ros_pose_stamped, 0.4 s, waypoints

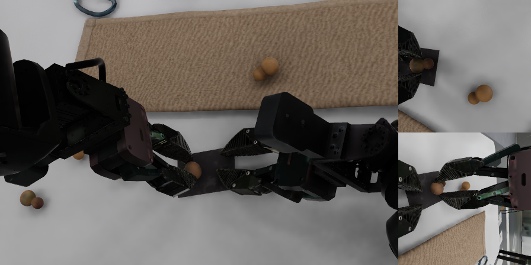R 396 88 10, 13 90 -41, 99 -14 1, 20. L 382 134 21, 7 -19 -98, 94 34 0, 22. Camera 149 -211 710, 35 41 -84, 14 -91 -39
right_pose: {position: {x: 0.3957, y: 0.0885, z: 0.0101}, orientation: {x: -0.631, y: -0.553, z: -0.412, w: 0.355}}
right_gripper: {position: 0.0196}
left_pose: {position: {x: 0.3821, y: 0.1343, z: 0.0213}, orientation: {x: 0.573, y: 0.813, z: -0.060, w: 0.083}}
left_gripper: {position: 0.0224}

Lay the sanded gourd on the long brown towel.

right_pose: {position: {x: 0.3920, y: 0.0859, z: 0.0012}, orientation: {x: -0.637, y: -0.554, z: -0.403, w: 0.353}}
right_gripper: {position: 0.0190}
left_pose: {position: {x: 0.3828, y: 0.1339, z: 0.0314}, orientation: {x: 0.573, y: 0.813, z: -0.057, w: 0.085}}
left_gripper: {position: 0.0000}
